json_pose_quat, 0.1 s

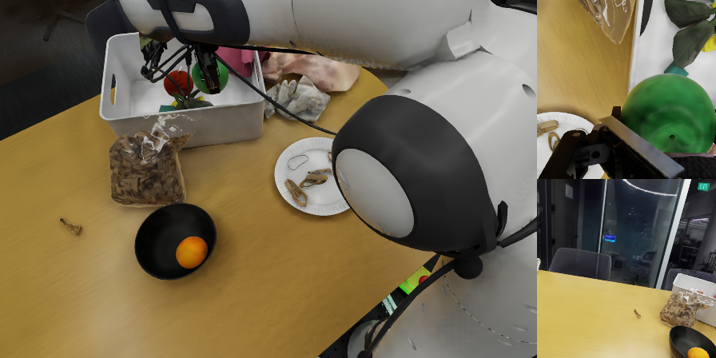R 626 -73 224, 1 -5 -100, 89 -46 3, 74. Camera 127 204 763, 37 -32 -87, -66 -75 0
{"arm": {"position": [0.626, -0.073, 0.224], "rotation": [0.023, 0.855, 0.518, -0.011], "gripper": 0.074}}

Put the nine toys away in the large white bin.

{"arm": {"position": [0.648, -0.095, 0.205], "rotation": [0.002, 0.851, 0.525, -0.002], "gripper": 0.034}}
